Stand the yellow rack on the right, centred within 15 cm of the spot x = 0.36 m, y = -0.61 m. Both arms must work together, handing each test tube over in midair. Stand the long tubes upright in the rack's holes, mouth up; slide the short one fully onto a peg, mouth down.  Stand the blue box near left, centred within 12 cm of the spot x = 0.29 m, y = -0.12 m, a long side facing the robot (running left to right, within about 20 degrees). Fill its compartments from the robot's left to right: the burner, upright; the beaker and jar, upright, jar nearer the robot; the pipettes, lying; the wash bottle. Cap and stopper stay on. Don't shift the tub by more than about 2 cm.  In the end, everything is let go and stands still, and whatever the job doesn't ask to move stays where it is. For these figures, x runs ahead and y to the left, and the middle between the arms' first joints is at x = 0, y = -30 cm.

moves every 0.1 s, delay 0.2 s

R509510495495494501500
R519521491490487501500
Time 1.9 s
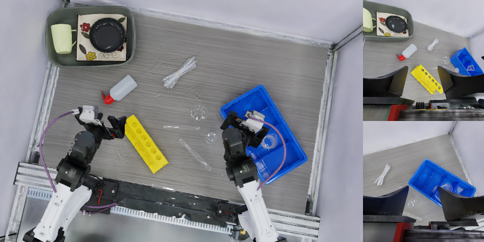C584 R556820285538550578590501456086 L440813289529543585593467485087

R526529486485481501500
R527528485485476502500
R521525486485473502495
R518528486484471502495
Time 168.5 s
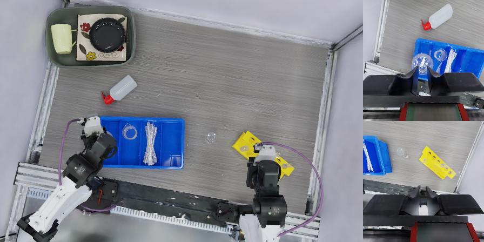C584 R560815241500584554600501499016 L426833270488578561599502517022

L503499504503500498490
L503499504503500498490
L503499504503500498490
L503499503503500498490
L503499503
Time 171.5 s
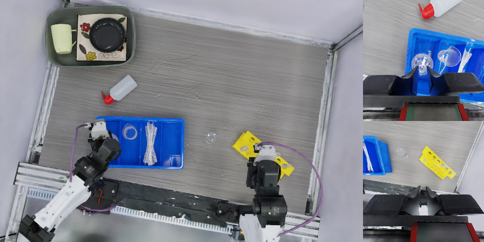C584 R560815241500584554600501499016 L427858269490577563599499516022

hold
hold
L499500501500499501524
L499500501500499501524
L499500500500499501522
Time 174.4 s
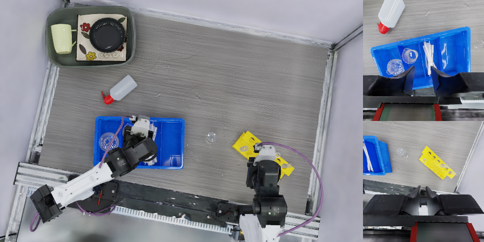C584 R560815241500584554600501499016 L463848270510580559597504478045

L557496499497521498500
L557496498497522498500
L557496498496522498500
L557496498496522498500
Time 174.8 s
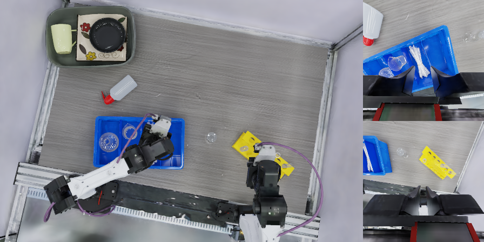C584 R560815241500584554600501499016 L478849270518582554592505461045

L557497498496522499500
L557497497496522499500
L556498496496522499500
L555500496496522499513
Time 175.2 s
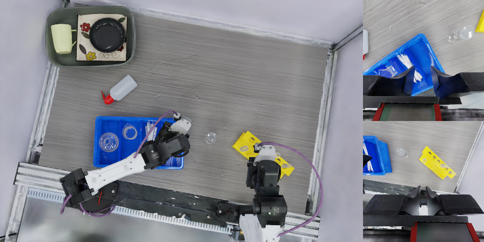C584 R560815241500584554600501499016 L493850270525584547584505446045

L553501496496521499513
L550502497496520499509
L536500496497516499500
L530500495497514499516
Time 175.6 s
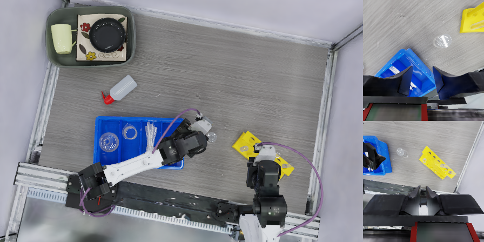C584 R560815241500584554600501499016 L507852271531586541575504434057

L525500495497512499516
L528499496498511498512
L525500496498511499500
L520500496497510499500
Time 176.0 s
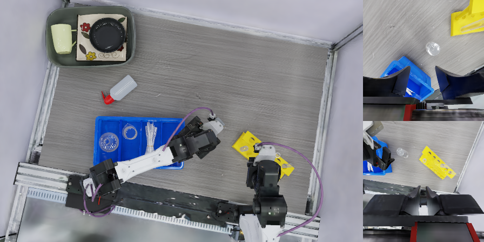C584 R560815241500584554600501499016 L518853271536586536568503426073

L518498496497509499500
L516497497498508499500
L514498497498507499500
L514499496498507499500
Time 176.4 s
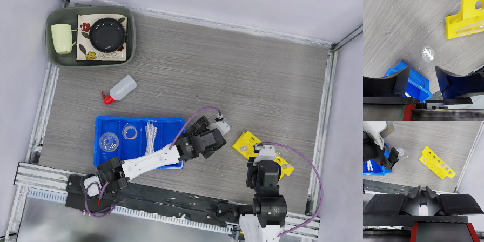C584 R560815241500584554600501499016 L523855271537586534564503423073

L514499495497507499500
L512498495497507499500
L509497495498506499500
L506497495498506499500
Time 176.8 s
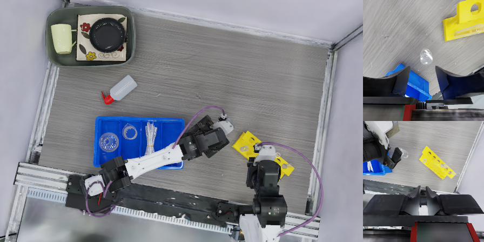C584 R560815241500584554600501499016 L526855272538586533562503422073

L505496495498505499500
L505496496498505499500
L505496496498505499500
L505497496498504499500
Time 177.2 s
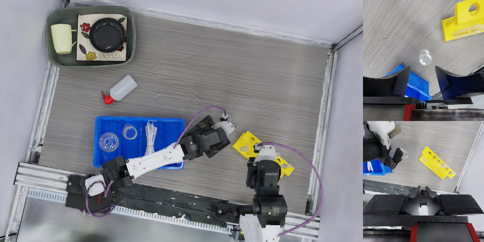C584 R560815241500584554600501499016 L526855271538586533561503421073

L503499497499503499500
L501501498
hold
hold
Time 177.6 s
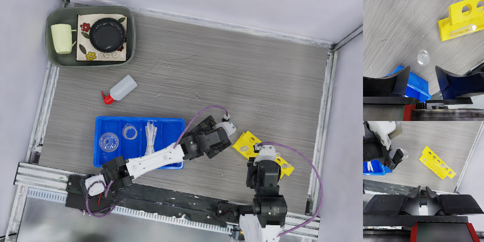C584 R560815241500584554600501499016 L528854270541586530558501419073

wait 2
L506509503500500498500
L513518505500501496500
L513527505500501497500
L509533505
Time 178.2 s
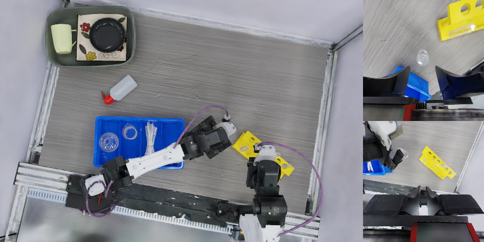C584 R560815241500584554600501499016 L529854270542586529558500418073

L504531504499500501500
L502524504
L503515504
L501513503
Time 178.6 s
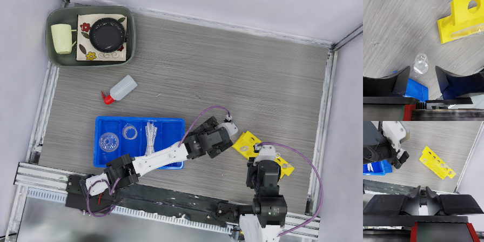C584 R560815241500584554600501499016 L531863271542586528557499418073

L501513503500500500500
L500515503
L499517503
L499517503500500502500
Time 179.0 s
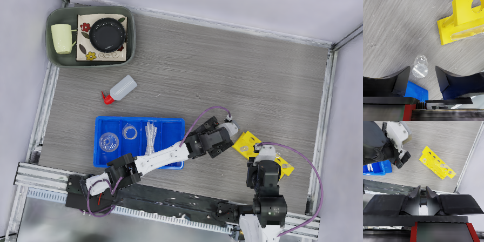C584 R560815241500584554600501499016 L532865271543586528556499417073

L498515503
L498512503
L499508503
L499505503
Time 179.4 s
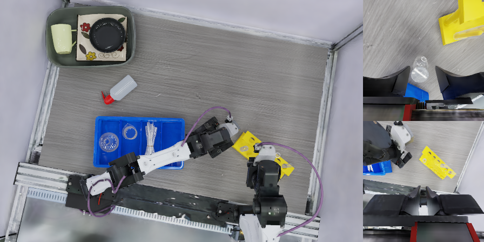C584 R560815241500584554600501499016 L532869271541587528556500417073

L499504503
L498504503
L498505502
L498504502
L498504502
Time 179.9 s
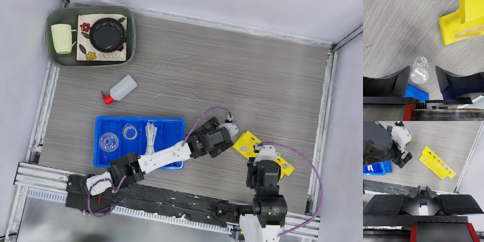C584 R560815241500584554600501499016 L532869271542587528556500417073

L498502502
L499501502
L498501502
L499501502
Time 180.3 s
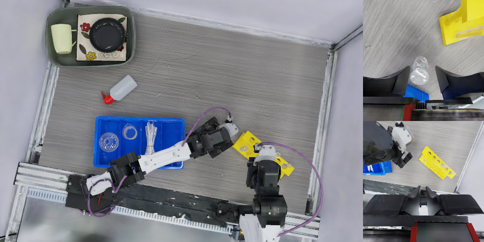C584 R560815241500584554600501499016 L532870271542587528556500417073

hold
hold
hold
hold
hold
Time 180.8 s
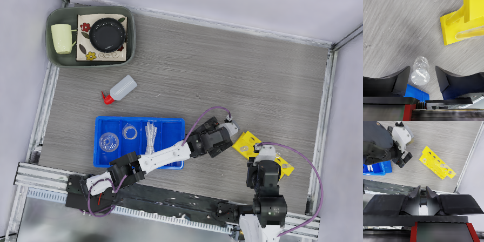C584 R560815241500584554600501499016 L532870271541587528556500417073

hold
L500499499500500500460
L500499499500500500460
L500499499500500500460
L500499500500500500460
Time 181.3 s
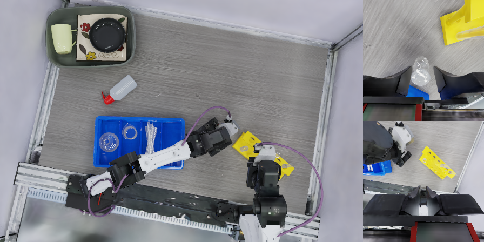C584 R560815241500584554600501499016 L532870272541587528556500417054

L500499499500500500460
L500499499499500500460
L497486498499501501490
L494474496499502502490
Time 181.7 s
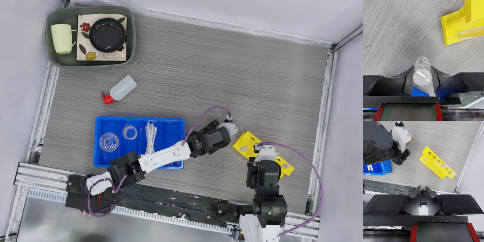C584 R560815241500584554600501499016 L532870272541587528556500417045

L486456495499505503490
L482440494499508501490
L475423494500512498490
L481428496501510495490
L477418496502512492490
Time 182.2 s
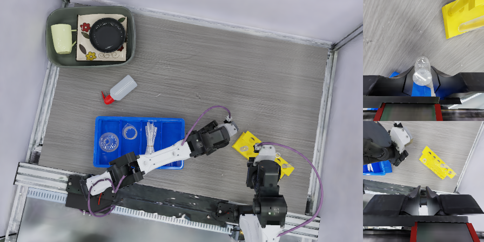C584 R560815241500584554600501499016 L527868270535590524553502415045

L471420494503515491490
L459422490502519492490
L466439491502515493490
L462455489501515495490
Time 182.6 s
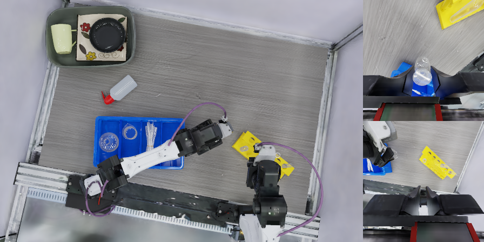C584 R560815241500584554600501499016 L520851269540589520544501410045

L462472487500516497490
L455482484499518499490
L466481487500514498490
L467477488501513496490
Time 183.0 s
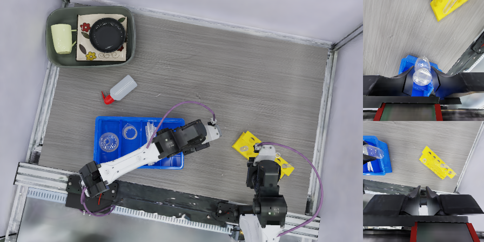C584 R560815241500584554600501499016 L509840268545588516532501405045

L466479487501514495490
L457486485500515496490
L465487489500512496490
L466488488501512495490
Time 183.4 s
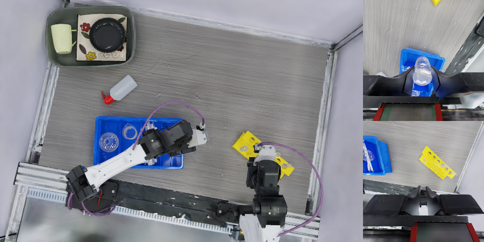C584 R560815241500584554600501499016 L497838266545588510521501402045

L466491486500513495490
L459497484500514496490
L467494487500512496490
L467494486500513496490
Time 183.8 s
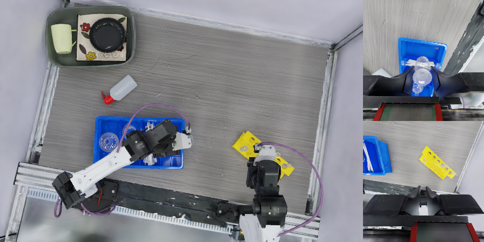C584 R560815241500584554600501499016 L485838264546589506512500401045

L466496484499514496490
L458501481498515497490
L464499482499513497490
L465497484500513496490
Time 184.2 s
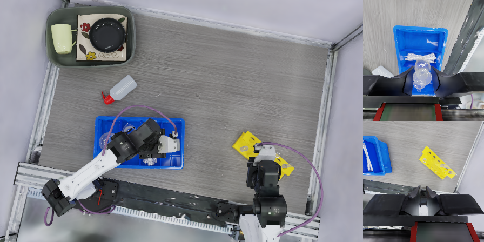C584 R560815241500584554600501499016 L474840262547588503504501400045

L464499487500512495490
L462501489500510495490
L463508489500508496490
L469513489500507495490
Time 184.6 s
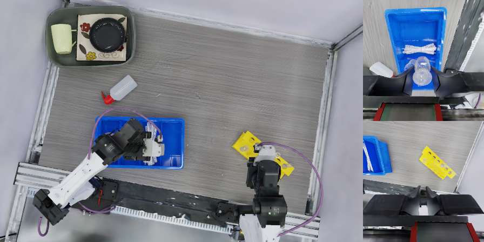C584 R560815241500584554600501499016 L461841261547588500497502400045

L482519489499506496490
L493520491499506495490
L505520495500506494490
L511521500502505492490
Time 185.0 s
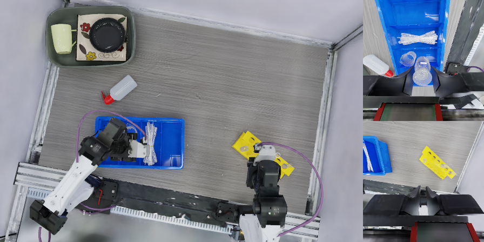C584 R560815241500584554600501499016 L450847260547588500495503400045

L510524500502503493490
L509525499502502494490
L508522498501502494490
L508511499501502494490
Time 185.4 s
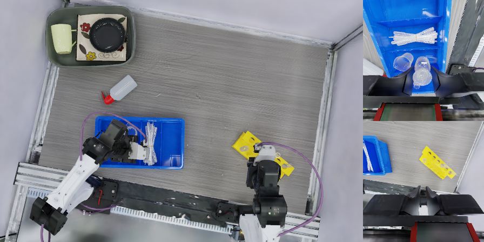C584 R560815241500584554600501499016 L449856259547588498492502400045

L508508499501502494490
L507507498500502495490
L506510495498502496490
L505509494498501496490
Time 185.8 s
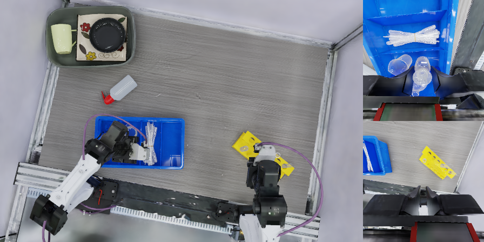C584 R560815241500584554600501499016 L450862259548588499492503400045

L505507495498501496490
L505507494498501496490
L505506494497501497490
L505506494497501497490
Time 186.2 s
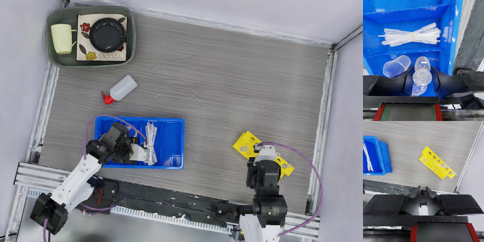C584 R560815241500584554600501499016 L449866258547588498492503400045

L505505494497501497490
L505503494497501496490
L505500495497501496490
L505499495497501496490
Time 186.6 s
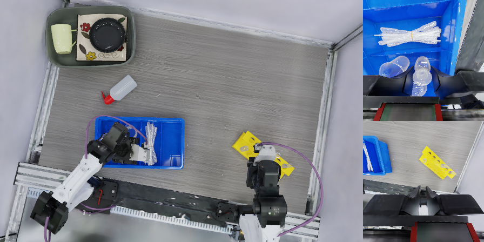C584 R560815241500584554600501499016 L449868258547588498492502400045

L505500494497501497490
L505499494497502497490
L504499494498501497490
L503500495498501498490
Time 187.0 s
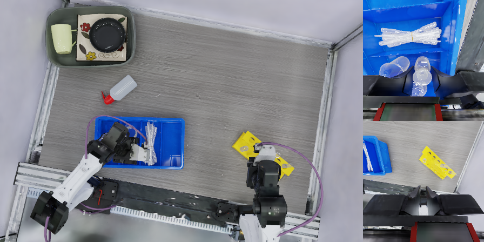C584 R560815241500584554600501499016 L449868258548588498492502400045

L502499496
L501499497
hold
hold
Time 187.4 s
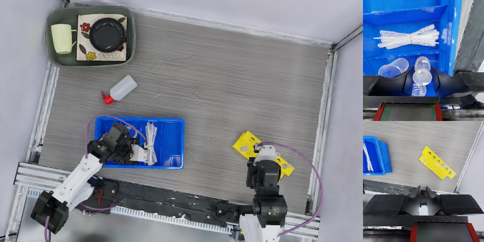C584 R560815241500584554600501499016 L450868257550587496491501400045

hold
L499500500500500500514
L499499500500500500514
L499500500500500500514
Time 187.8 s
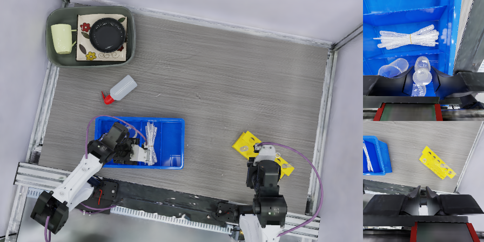C584 R560815241500584554600501499016 L450868257550587496491500400045

hold
hold
hold
hold
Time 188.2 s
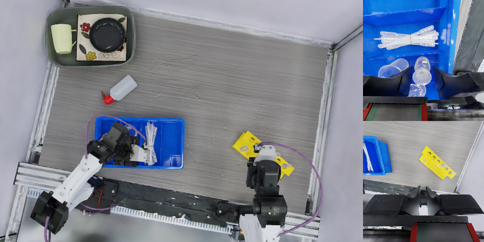C584 R560815241500584554600501499016 L451868257550586496491500400058

L497493496498500502500
L495485493497500503500
L495473494497500503500
L498460499
L503449503501501499500
L505444503502502497500
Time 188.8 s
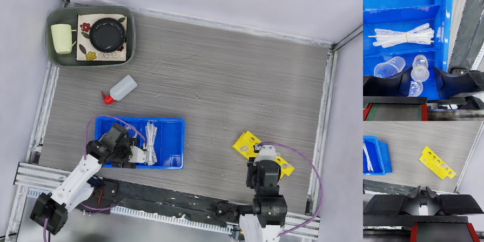C584 R560815241500584554600501499016 L449865255548587493491497400058

L503447514502499492500
L500452524501495487500
L492468534500490485500
L488482540498487484500
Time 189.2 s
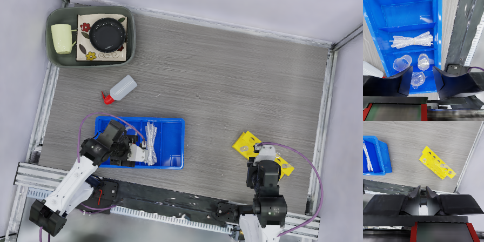C584 R560815241500584554600501499016 L451850258553585495491500400058

L492492531498491487500
L493493534499490486500
L494491539501489485500
L495490538502490486500
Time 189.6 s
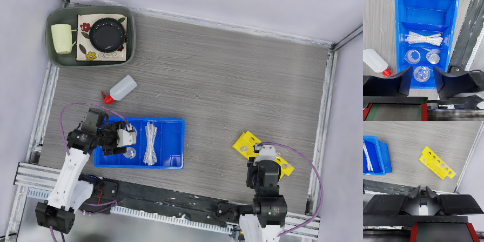C584 R560815241500584554600501499016 L445846268563578502508496400058

L492491544503488486500
L492489547504488485500
L493488544505489486500
L490490548505488486500
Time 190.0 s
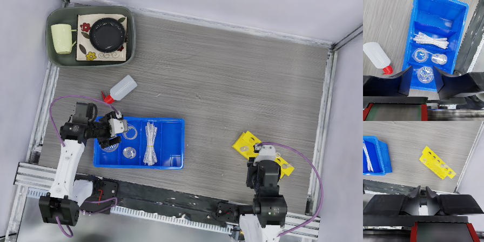C584 R560815241500584554600501499016 L442847276570571508520491403058

L490490549504487485500
L491490544504488486500
L489491548504486486500
L488491549504485485500
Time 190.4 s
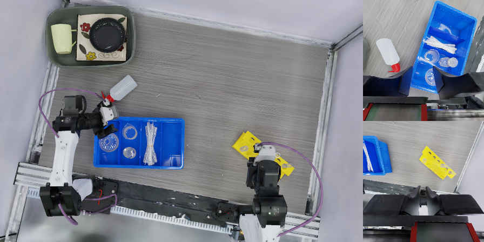C584 R560815241500584554600501499016 L438847287576562518532488406058

L489492545503487486500
L486496547503486485506
L486497549504485485506
L487496543505487487500
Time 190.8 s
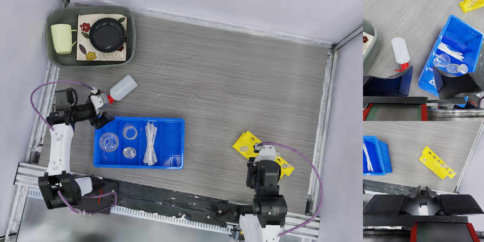C584 R560815241500584554600501499016 L434848298579553529544484411058

L487506538502487486506
L488513530500488487506
L489517526499488487500
L490516522498490489507
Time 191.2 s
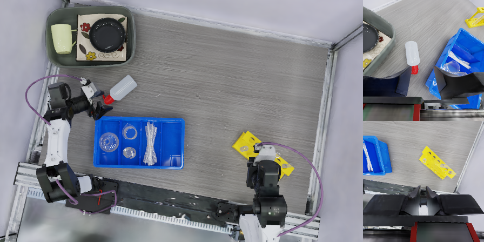C584 R560815241500584554600501499016 L430849308580544541553480418067

L492511519500492491507
L493508517500493492505
L494508513500494493500
L494508511500495494500
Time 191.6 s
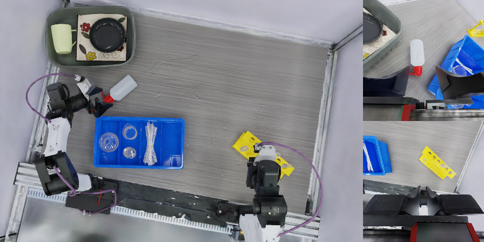C584 R560815241500584554600501499016 L428855313580538547559472424075

L494507511500496495500
L494507510500496496500
L495508509500496496500
L495507507500497496500
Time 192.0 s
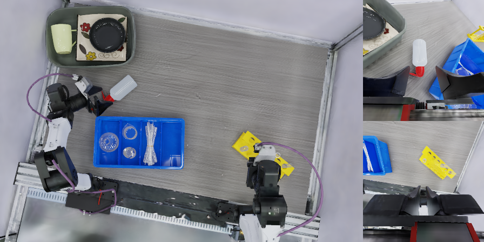C584 R560815241500584554600501499016 L427858315579535550560468427075

L496505506500497497500
L496502506500498498500
L497500505
L497500504
